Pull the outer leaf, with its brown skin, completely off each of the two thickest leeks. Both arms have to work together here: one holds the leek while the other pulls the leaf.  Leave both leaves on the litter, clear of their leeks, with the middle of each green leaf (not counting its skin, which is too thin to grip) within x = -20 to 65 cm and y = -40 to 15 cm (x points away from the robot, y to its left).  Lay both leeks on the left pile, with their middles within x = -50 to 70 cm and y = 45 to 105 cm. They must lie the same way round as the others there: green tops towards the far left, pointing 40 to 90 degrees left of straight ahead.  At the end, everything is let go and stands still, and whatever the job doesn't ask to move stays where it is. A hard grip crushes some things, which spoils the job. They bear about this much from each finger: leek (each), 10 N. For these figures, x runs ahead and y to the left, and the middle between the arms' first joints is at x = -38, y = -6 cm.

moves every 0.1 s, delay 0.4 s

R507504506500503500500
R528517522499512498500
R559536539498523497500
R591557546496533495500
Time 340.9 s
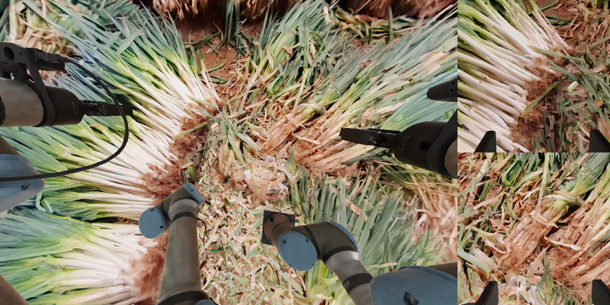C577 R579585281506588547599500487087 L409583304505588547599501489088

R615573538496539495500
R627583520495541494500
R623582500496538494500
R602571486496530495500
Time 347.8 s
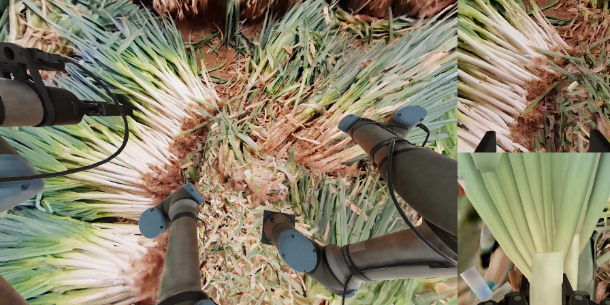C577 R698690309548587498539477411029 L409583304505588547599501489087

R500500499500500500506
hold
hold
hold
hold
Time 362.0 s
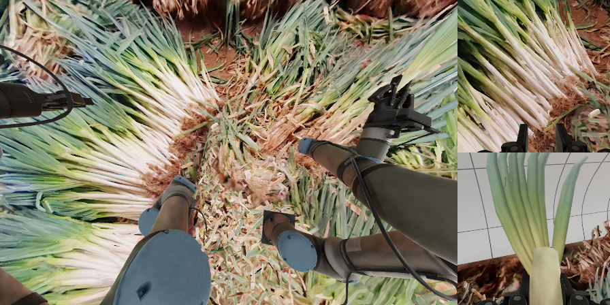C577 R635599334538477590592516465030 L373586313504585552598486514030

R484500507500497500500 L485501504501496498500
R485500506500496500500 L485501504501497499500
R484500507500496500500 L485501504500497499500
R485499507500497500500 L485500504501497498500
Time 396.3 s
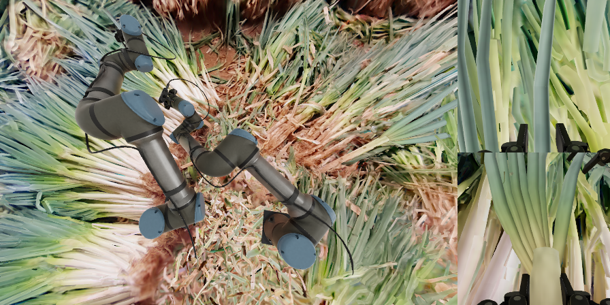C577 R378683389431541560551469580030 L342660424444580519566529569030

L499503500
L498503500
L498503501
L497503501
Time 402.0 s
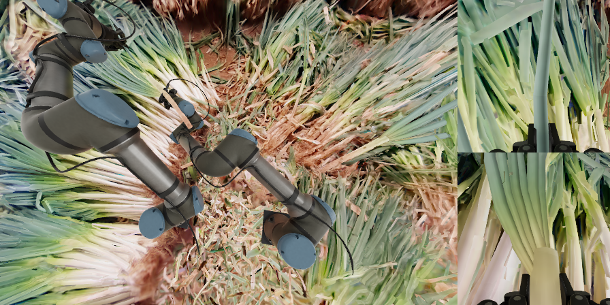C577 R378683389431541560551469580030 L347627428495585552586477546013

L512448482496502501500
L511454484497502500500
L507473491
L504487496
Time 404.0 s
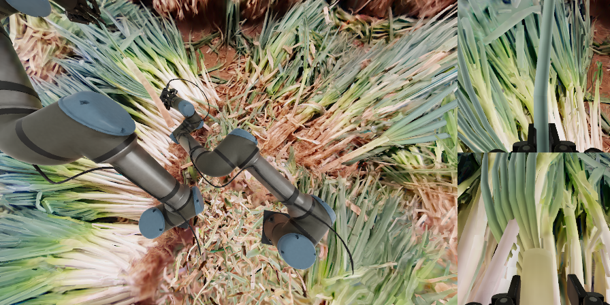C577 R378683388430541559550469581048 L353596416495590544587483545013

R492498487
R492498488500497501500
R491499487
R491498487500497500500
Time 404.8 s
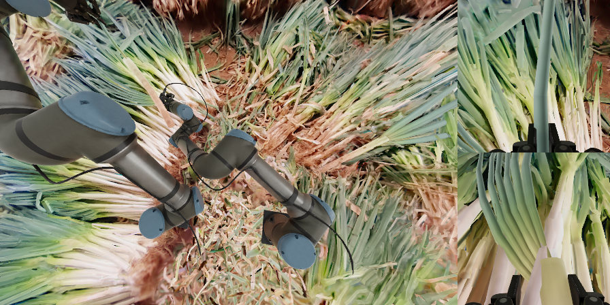C577 R373684379427541554545469584048 L353596416495590544588483545013

R498476489
R503464492
R511455498500501500500
R515456502500503500500
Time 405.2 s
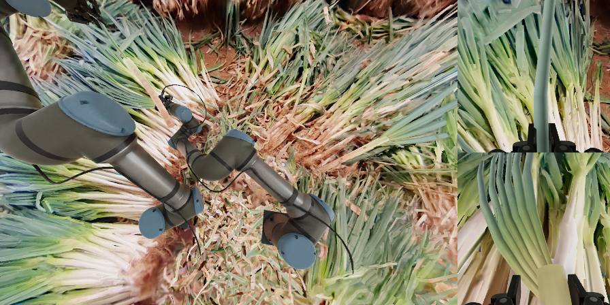C577 R371682375425541552542469585048 L353596416495590544588483545013

R522460506500504500500
R524463508500504501500
R529466511500504500539
R530468512500505500539
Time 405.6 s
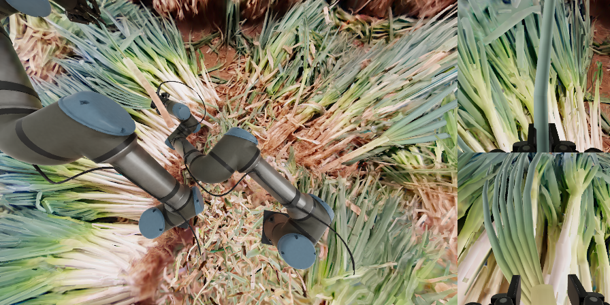C577 R374670374425541552542469585048 L353596416495590544588483545013

R520479508501503500539
R508490503501501501526
R500497500501500501513
hold
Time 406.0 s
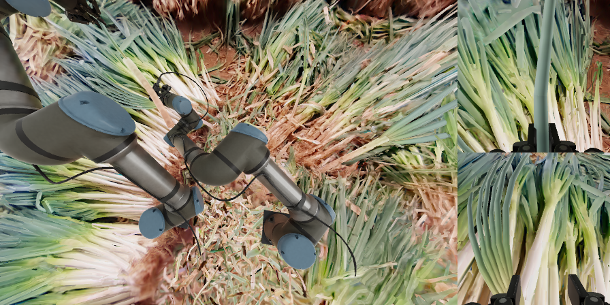C577 R384657377428541556547469583061 L353596416495590544588483545013

hold
hold
hold
R509498506498502500500
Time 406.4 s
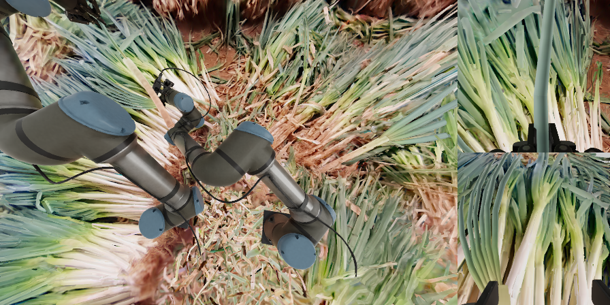C577 R386655378429540557548469582087 L353596416495590544588483545013

R538492523496507499500
R584483546491516498500
R633472563488525498500
R598479544491518499500
R625477542490523500500
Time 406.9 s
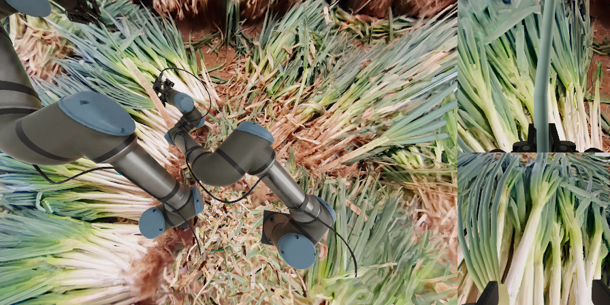C577 R390655380430542558550470581087 L353596416495590544588483545013

R670474538486530500500
R651476531488527500500
R666473513488529500500
R703476491485537501500
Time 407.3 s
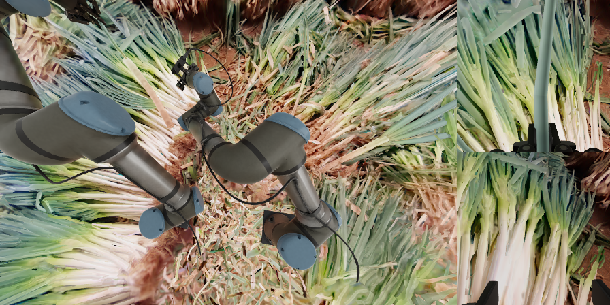C577 R427648398447551568568479570087 L353596416495590544588483545013

R680477490487533501500
R677479463488534501500
R601490473493519500500
R674483436489534502500
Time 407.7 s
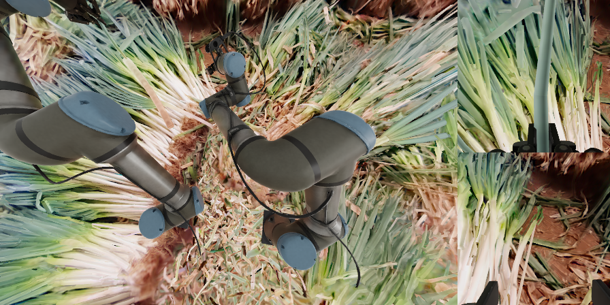C577 R498638406478565573592489537087 L353596416495590544588483545013

R595491459494520501500
R657487415490535502500
R657491387489538502500
R637492398491533502500
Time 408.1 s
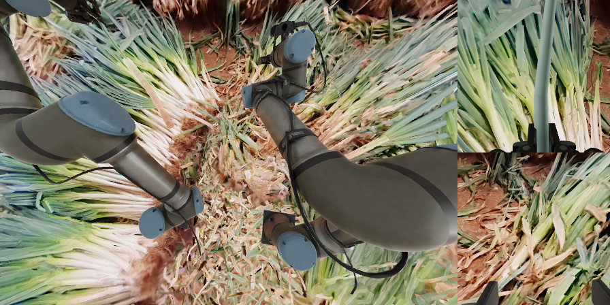C577 R549633394501574568600493506087 L353596416495590544588483545013

R609495392492530501500
R601501377491532501500
R587499391493527501500
R561500404495523501500
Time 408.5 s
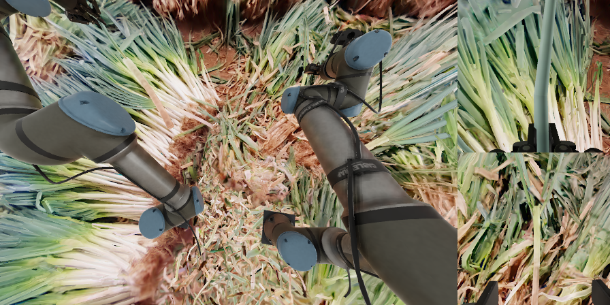C577 R607629357527582550592493461087 L353596416495590544588483545013

R549503405495521500500
R553503390494525500500
R528502433496515500500
R512501471498507500500
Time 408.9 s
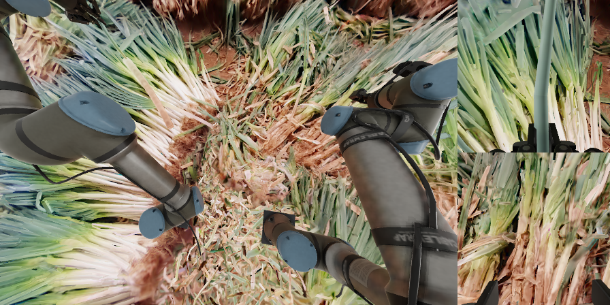C577 R634630323539586533576490436087 L353596416495590544588483545013

R503500493
hold
hold
hold
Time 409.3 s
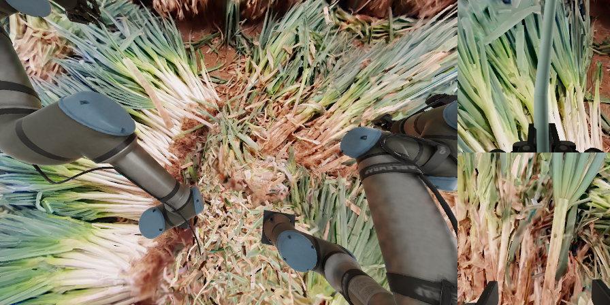C577 R648630294545588518559486421087 L353596416495590544588483545013

L508506503499501500500
L533522513499504500500
L569547524497508501500
L608573531497512502500
L641592527496515502500
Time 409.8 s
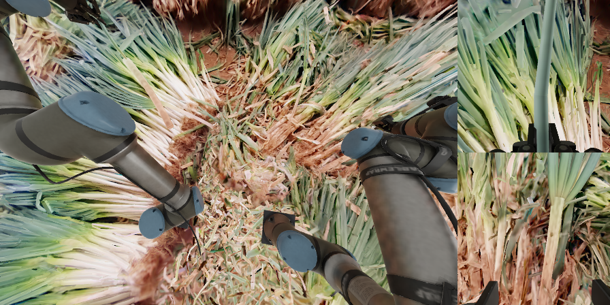C577 R648630294545587518559486421087 L354596417495590544588483545013

L599564514497510501500
L613572503496511502500
L640587489497514504500
L625578489497513503500
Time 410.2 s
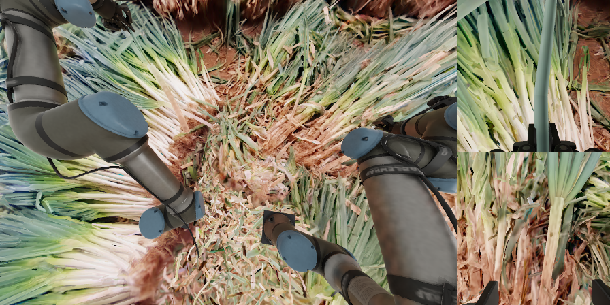C577 R648630294545587518559486421087 L389617426499591541593486533013

L625577472497513503500
L638587451497515504500
L623577453497514503500
L608570442498513503500
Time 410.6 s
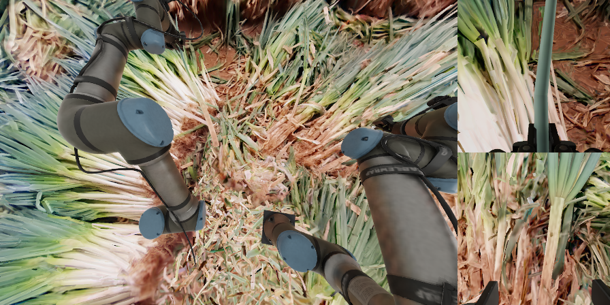C577 R648630294545587518559486421087 L436646424503593538598490518013

L608572427499513504500
L594563434499512504500
L572551436499510503500
L564548433499510503500
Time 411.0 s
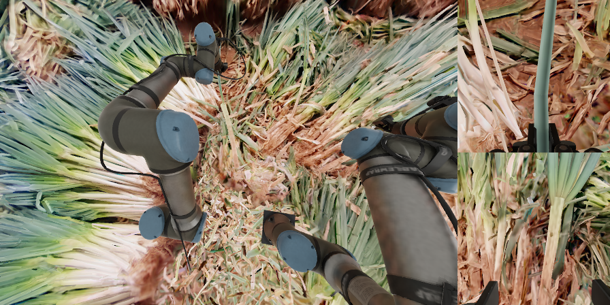C577 R648630294545587518559486421087 L474669410505594535600494503013

L572555420499511503500
L540533450500507502500
L516516477
L503506494
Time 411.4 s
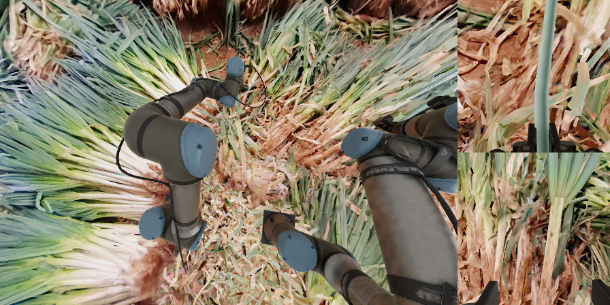C577 R648630294545587518559486421087 L510692382506594533599498487013

L499503499
L499503500
L499502500
L499502500
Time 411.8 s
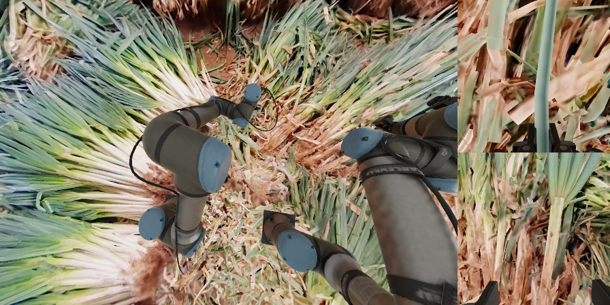C577 R648630294545587518559486421087 L521700370507594532598500480013

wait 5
L500501500
L500502500
L500503500
L500503500
L500503500
L500503500
L500503500
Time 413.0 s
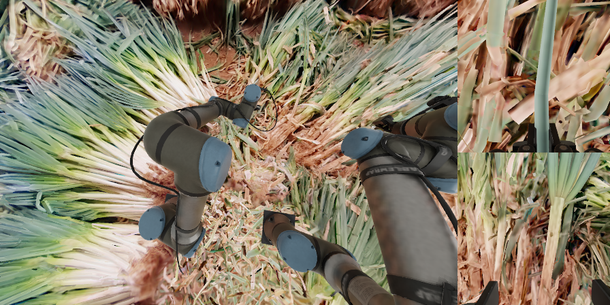C577 R648630294545587518559486421087 L520702370506594532598500481013

L500503500
hold
L500501500
L500502500
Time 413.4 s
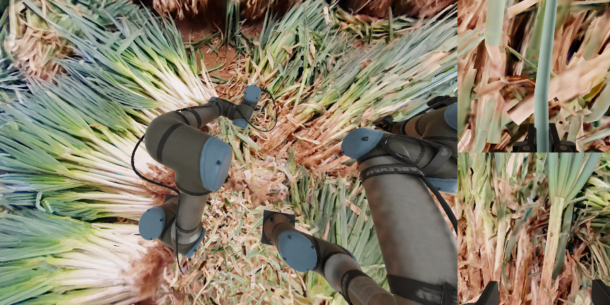C577 R648630294545587518559486421087 L520702370506594532598500481013

L500503500
L500503500
L500503500
L500503500
L500503500
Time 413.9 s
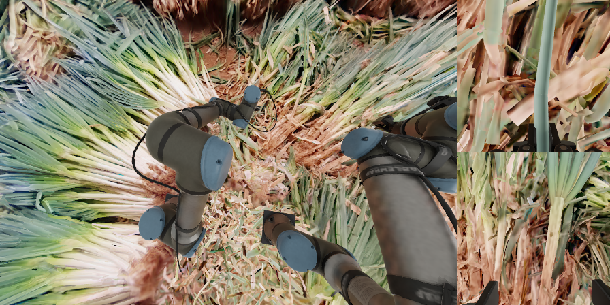C577 R648630294545587518559486421087 L520703370506594532598500481013

L500502500
L500502500
hold
hold
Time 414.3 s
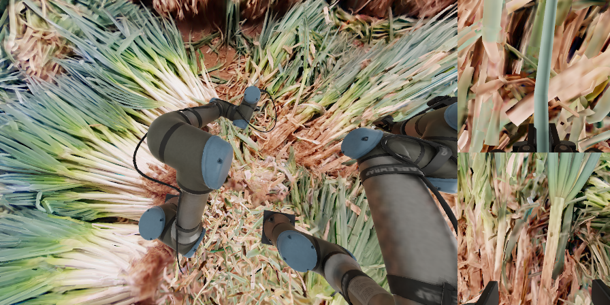C577 R648630294545587518559486421087 L520704370506594532598500481013

hold
hold
L500498500500500500517
L500497500500500500517
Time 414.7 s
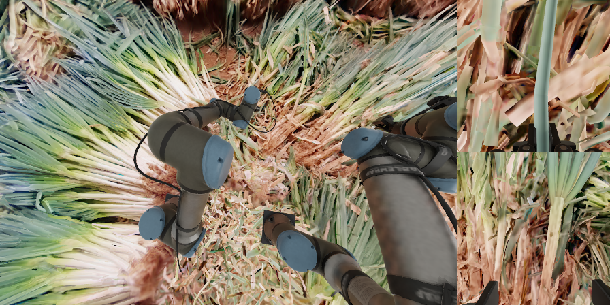C577 R648630294545587518559486421087 L520705370506594532598500481013

L499487500500500500516
L500477500
L500463500
L500457499
L501451500
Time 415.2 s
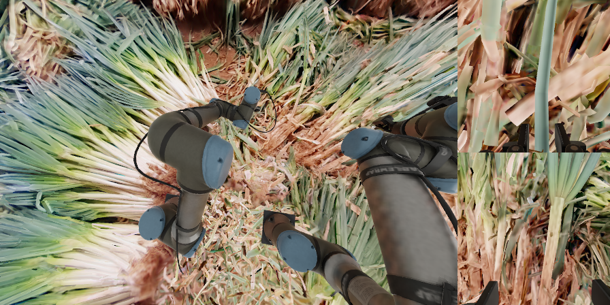C577 R648630294545587518559486421087 L520704370506595532598500481030

L501452501
L501469501
L501486500
hold
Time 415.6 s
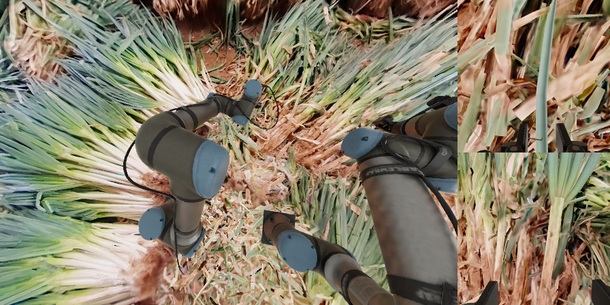C577 R648630294545587518559486421087 L520690370506595532598500481030

hold
R503505503501500502500
R512516510503500505500
R526532520506501510500
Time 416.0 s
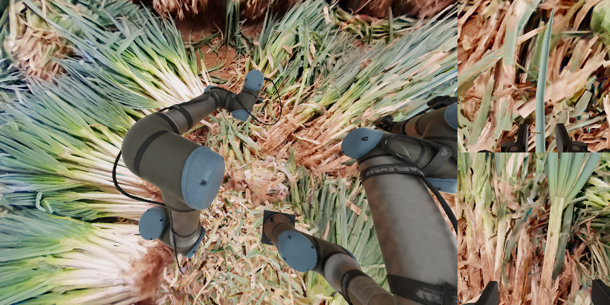C577 R648630294545587518559486421087 L520683370506594532598500481030

R542547528509501514500
R556560529513501517500
R568570525516501517500
R575574515519500515500
R577575503520500513500
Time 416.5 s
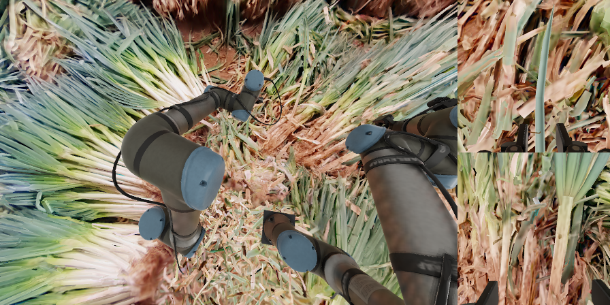C577 R656640300536590523559497420087 L520683370506594532598500481030

R572571490520499510500
R561562482517499507500
R547549479514499504500
R529531484509500502500
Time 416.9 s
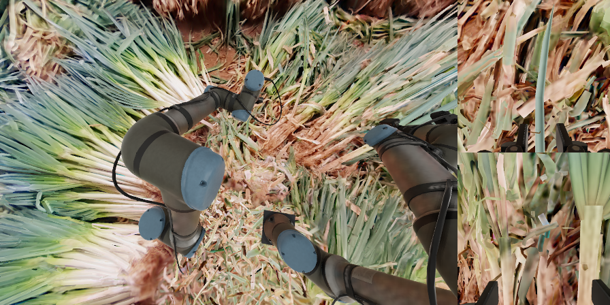C577 R682666307518588544557527422087 L520682370506594532598500481030

R512515492504500501500
R503504498
hold
hold
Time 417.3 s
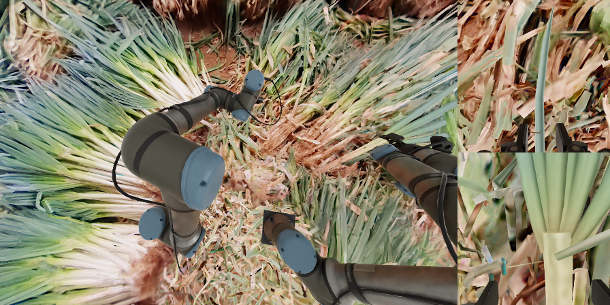C577 R700685300512579560555545430087 L520682370506594532598500481030

hold
hold
R502504501505502497460
R503507503509504493460
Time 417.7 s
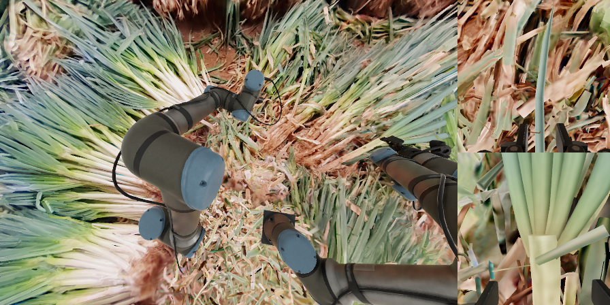C577 R701685300511579561555546430087 L520682370506594532598500481030

R502508503509505493460
R501508504506503495474
R501508506504502497489
R501509506503501498500
R500506504
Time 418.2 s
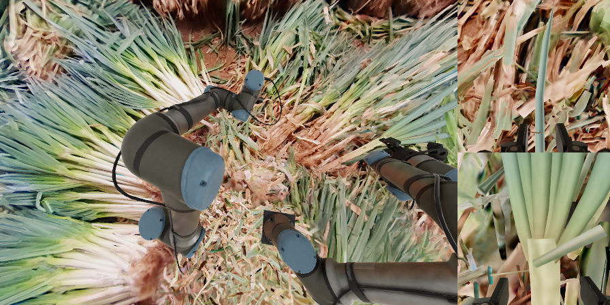C577 R702687300519572567556548432055 L520682370506594532598500481030

R500505503
R500505505
R500506506
R501505505501501499500
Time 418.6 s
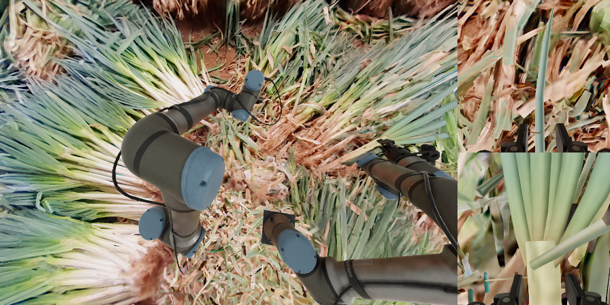C577 R702690302522569569556549433044 L520682370506594532598500481030

R500504503
R500504503
R499504503
R500504503
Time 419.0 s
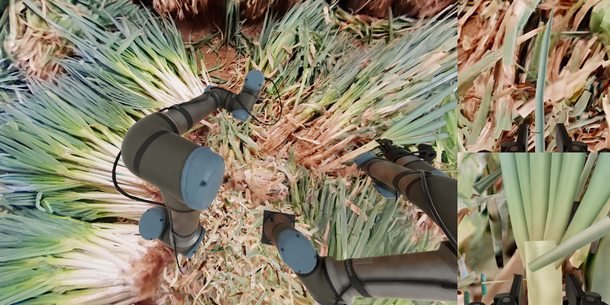C577 R702691304522569569556549433044 L520682370506594532598500481030

R501503503
R501503503
R500503503
R500503503
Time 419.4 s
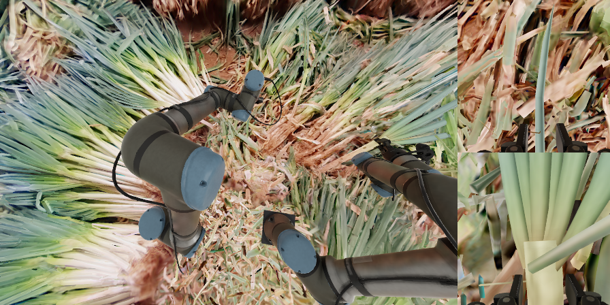C577 R702693305523568569556549433044 L520682370506594532598500481030

R500502502
R500501502
R500502502
R500502502
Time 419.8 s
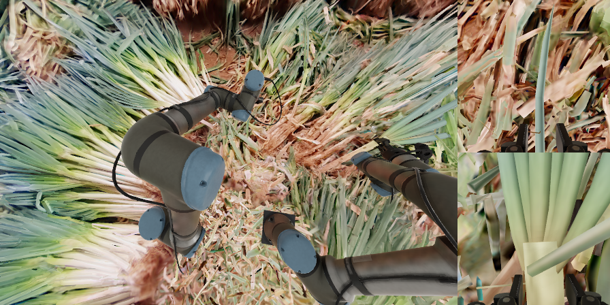C577 R703694305523568569556549433044 L520682370506594532598500481030

R500502502
R500502502
R500503503
R500502502
R500502502
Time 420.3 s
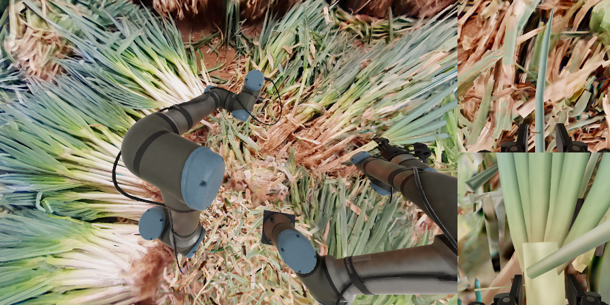C577 R703694306523568569556549433044 L520682370506594532598500481030

R500502502
R500502502
hold
hold
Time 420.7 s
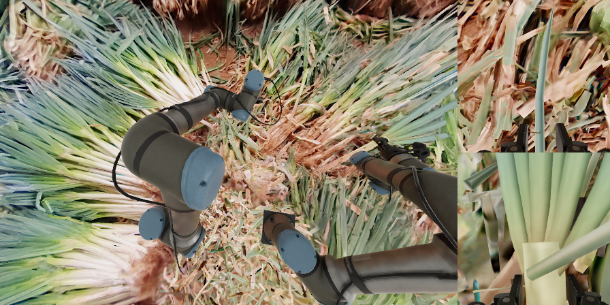C577 R703695307523568569556549433044 L520682370506594532598500481030

hold
hold
R500500500500500500491
R500500500500500500491
R500500500500500500491
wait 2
